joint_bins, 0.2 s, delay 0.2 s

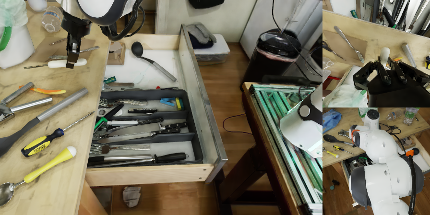R joints -17 36 7 -94 7 152 -34, 770 -135 286, 39 4 -92, -27 96 -7, 28. Camera 501 367 666, -4 -65 -76, -100 -1 6

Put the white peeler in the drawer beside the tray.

128 128 128 128 128 128 128 1
